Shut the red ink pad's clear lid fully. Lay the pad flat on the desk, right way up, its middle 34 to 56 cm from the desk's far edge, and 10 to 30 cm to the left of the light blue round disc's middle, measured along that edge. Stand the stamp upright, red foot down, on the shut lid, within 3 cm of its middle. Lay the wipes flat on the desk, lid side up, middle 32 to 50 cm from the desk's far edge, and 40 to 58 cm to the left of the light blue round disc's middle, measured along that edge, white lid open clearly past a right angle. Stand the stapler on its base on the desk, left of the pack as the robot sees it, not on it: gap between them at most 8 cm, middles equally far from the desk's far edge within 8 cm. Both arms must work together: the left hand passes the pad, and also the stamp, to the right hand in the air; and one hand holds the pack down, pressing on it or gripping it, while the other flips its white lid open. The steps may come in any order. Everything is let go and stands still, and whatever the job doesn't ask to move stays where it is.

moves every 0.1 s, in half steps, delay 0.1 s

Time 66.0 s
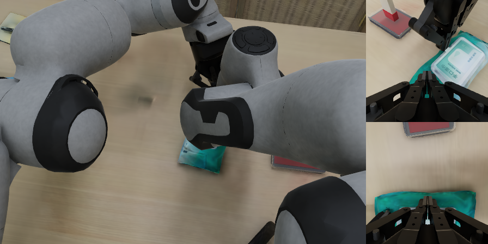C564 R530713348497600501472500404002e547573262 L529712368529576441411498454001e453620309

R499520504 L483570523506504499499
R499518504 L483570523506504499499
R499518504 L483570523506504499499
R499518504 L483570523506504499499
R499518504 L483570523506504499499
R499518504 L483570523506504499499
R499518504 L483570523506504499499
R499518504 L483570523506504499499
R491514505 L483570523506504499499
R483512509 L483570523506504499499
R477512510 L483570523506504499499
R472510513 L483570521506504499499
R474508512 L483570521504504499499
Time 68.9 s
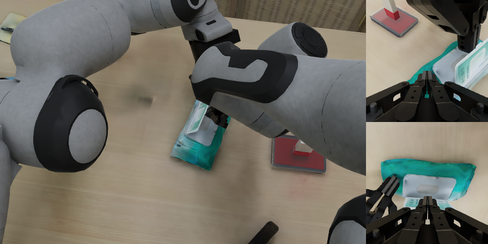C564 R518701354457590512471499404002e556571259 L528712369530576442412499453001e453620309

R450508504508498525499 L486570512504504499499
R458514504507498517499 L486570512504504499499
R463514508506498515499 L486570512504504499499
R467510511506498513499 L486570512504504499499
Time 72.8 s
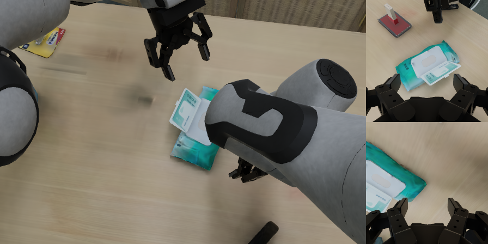C564 R529697321467594501530511405062e550559234 L504685371533581452420497440080e438590299

R551482371502470471500 L389476479507484503500
R551480371502470471500 L390478481507484503500
R549480371502470471500 L390478481509486503500
R549480371504470471500 L392478482508486501500
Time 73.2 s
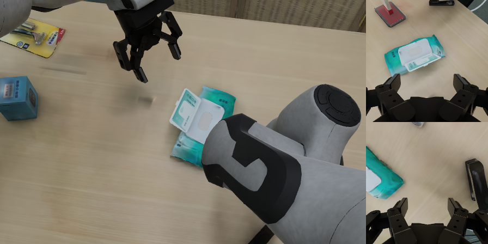C564 R533696307476597499545510411062e544557221 L489682369534584457427496432080e432581291

R549486375504470473500 L394478482508486501500
R550490379504470473500 L394476482508486501500
R551494383504470473500 L396476484508486501500
R544514406504472473500 L398476483510486502500
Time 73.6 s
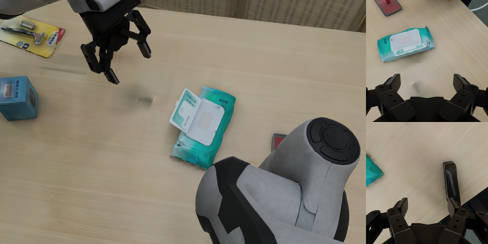C564 R537695293487599498560507420062e538557207 L474679367536586463433496426080e429574284

R537532427504474475500 L398478483510486502500
R532546444504474475500 L400478483510488502500
R526540461503482481500 L400476483508488501500
R520526471500490488500 L401476485508488501500
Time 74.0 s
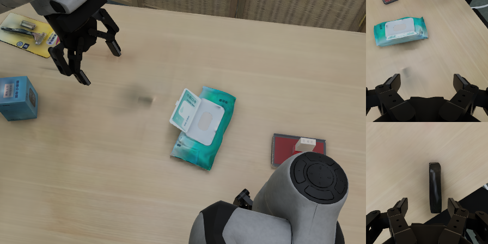C564 R540700286497600500570502429062e536558200 L460676365536588469441496420080e426569277

R515516479499496494500e494502501 L405478487508488501500
R514510484 L430484491508492501500
R514510486 L440488491508494499500
R514508486 L450490494506496499500
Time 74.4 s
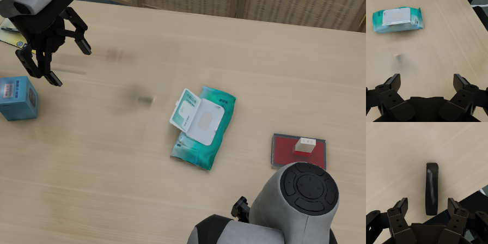C564 R540701285499600501572501431062e535558201 L448673364537589474447497415080e424565271

R514508488 L454490493506498499500
R511506490 L457492497506498499500
R507502495 L463492496506500499500
L467492497506500499500
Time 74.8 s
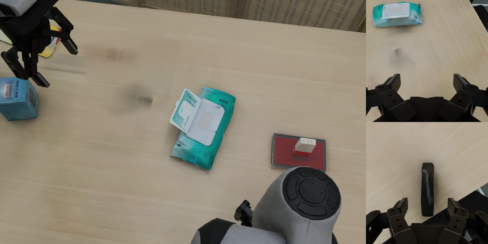C564 R542702283499600500571500430062e535558201 L442672363536590477450498413080e424564269

L471494496
L471494498
L471494498506502499500
Re485504496 L471494498
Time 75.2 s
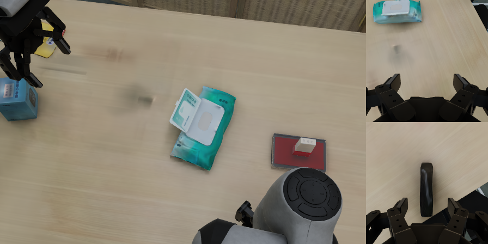C564 R542702283499600500571500430062e535558201 L439671363536590478452498412080e423563267

Re485504496 L475496498
L482496499
R499494504 L486498500
R497494505 L488498500
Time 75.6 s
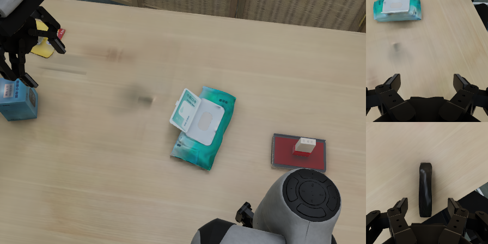C564 R542702283500600500571500430062e534558201 L438671362536591479453498412080e423563267

R497494505 L490498500
R498494502 L490498500
R500496500 L490498500
L494500501
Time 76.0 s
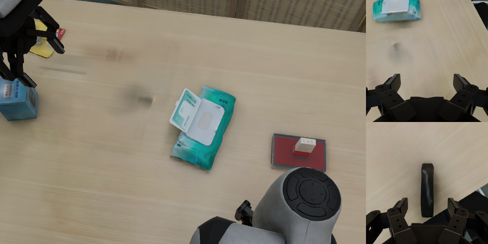C564 R542702284500600501571501430062e533558201 L437671362536591479451500413080e423563267

R499498496
R499500496
L504500501
L504500499
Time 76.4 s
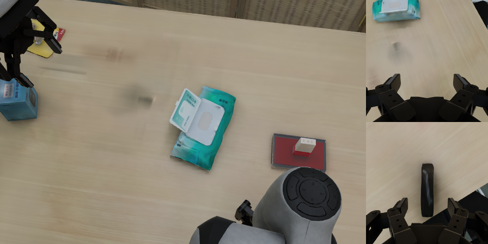C564 R542701283500600500571500430062e533559200 L436671362537591479450500413080e423563266

hold
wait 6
R502522502
R503540504
R503554504
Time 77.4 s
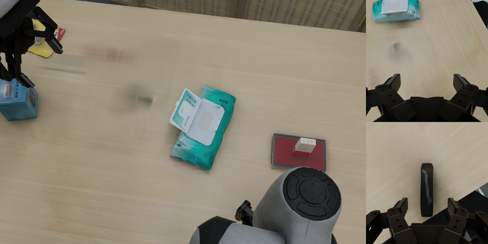C564 R542702284500600501571500430062e533558202 L436671362537591479450500413080e423563266

R498552502
R496556501
R494552501
R495548505
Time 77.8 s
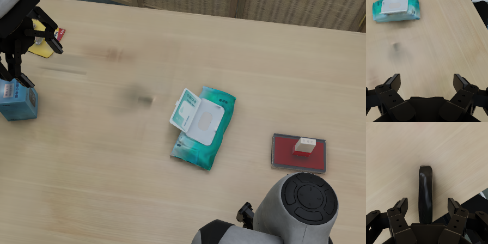C564 R544707284501600501571500429062e535557210 L436671362537591479450500413080e423563266

R493544505
R491540505
R487538508
R485536508
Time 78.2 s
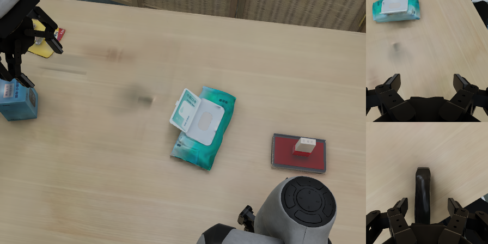C564 R545711283501600500572499431062e538557217 L436671362537591479450500413080e423563266

R483534509
R481528509
R481522509499504504500
R479516509
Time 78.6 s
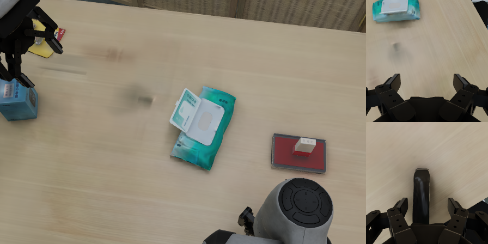C564 R545714283502600499572498430062e540557222 L436671362537591479450500413080e423563266

R481514509
R481512509
R481512507
R483512505
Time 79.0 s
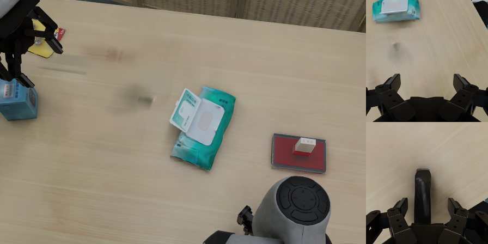C564 R544714284502600500571498430062e541557224 L436671362537591479450500413080e423563266

R486512502
R492508501
R498504500
hold
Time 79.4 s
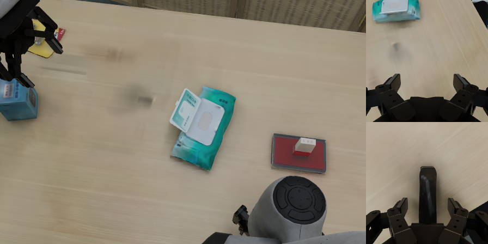C564 R542716284500600499571500429062e543557227 L436671362537591479450500413080e423563266

R504498499
R506496499
R506496499
R506496499
R506496499
R506496499
R506496499
R506496499
R504496499
R504496499
R504496499
R504496497
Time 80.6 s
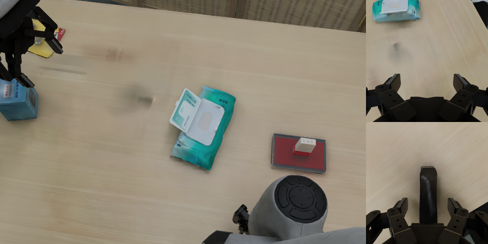C564 R542716285499600499570500429062e544558227 L436671362537591479451500413080e423563266

R502498498
R501500496
R501502494
R499502494
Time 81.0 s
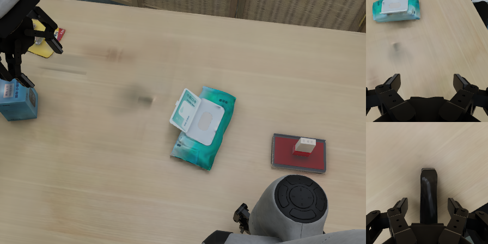C564 R543715285500600500571500429062e544557227 L436671362537591479451500413080e423563266

R499502494
hold
hold
hold
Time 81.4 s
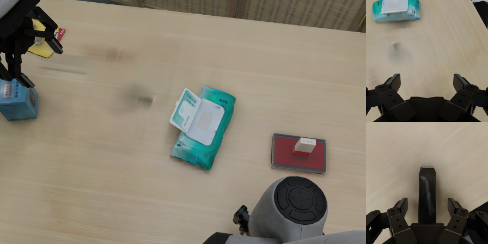C564 R543715284500600500571500429062e543557227 L436671362537591479451500413080e423563266

hold
R500498500500500500460
R500498500500500500460
R500500500500500500460
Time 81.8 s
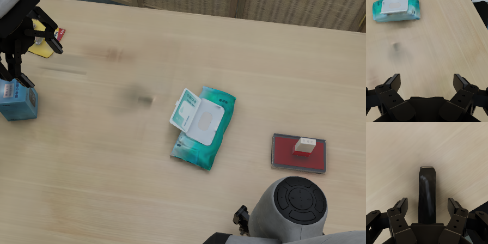C564 R543715284500600500571500430049e543557227 L436671362537591479451500413080e423563266

R500500500500500500460
R500500500500500502465
R500500500500500502476
R500500500500500502475
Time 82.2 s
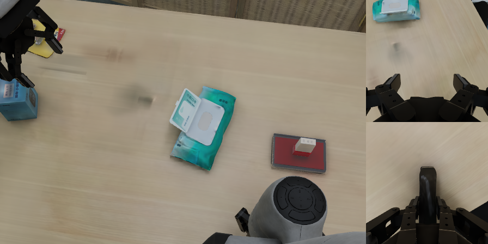C564 R543715284500600500571500430025e543557227 L436671362537591479451500413080e423563266

R500500500500502500475
hold
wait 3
R498454500
R498410500
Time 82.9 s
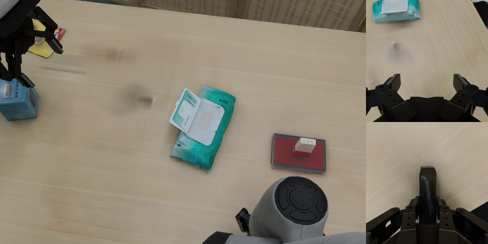C564 R543715284499600499570500429025e541558222 L436671362537591479451500413080e423563266

R485372521
R475344546509498495490
R462366565511502494490
R452402570510508496490
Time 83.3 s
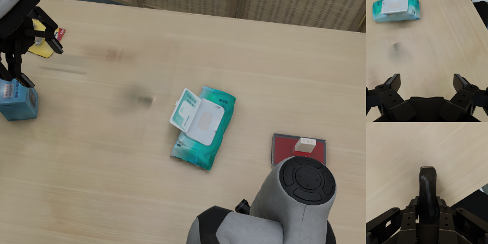C564 R540698287500600498570499429025e532559204 L436671362537591479451500413080e423563266

R444438571504512499490
R455474551498510502490
R454486556496510503490
R451490564494512503490
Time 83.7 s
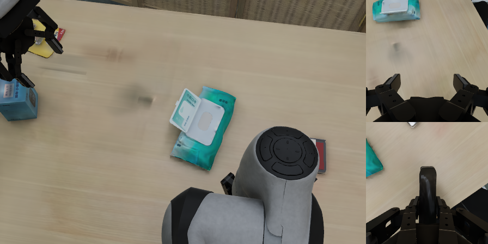C564 R533688294501600503566502425025e528561195 L436671362537591479451500413080e423563266

R443488578494512503490
R452494566492508503490
R448496571493508505490
R445498573493510505490
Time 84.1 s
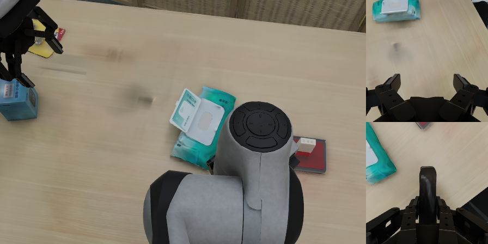C564 R526686302502600503563501422025e528560201 L436671362537591479451500413080e423563266

R436496583495512505490
R448498567495510505490
R442500572495510507490
R441500576495510507490
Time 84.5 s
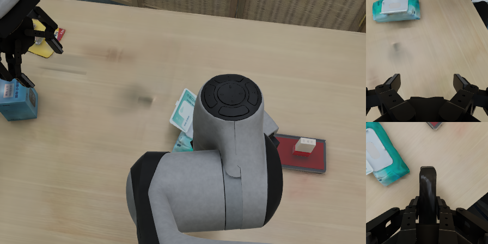C564 R519684310503600502558500419025e530559210 L436671362537591479451500413080e423563266

R434500585495512507490
R444502571495508509490
R439502576494508511490
R438504581496510511490
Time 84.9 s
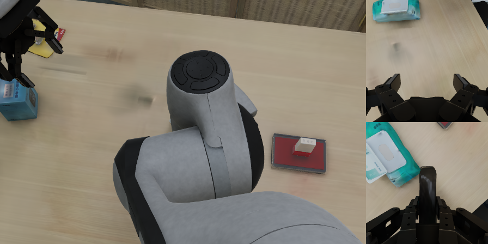C564 R512684318505600502555499416025e536558221 L436671362537591479451500413080e423563266

R427504590496512511490
R434504573494510515490
R431506576493510517490
R431508580494512515490
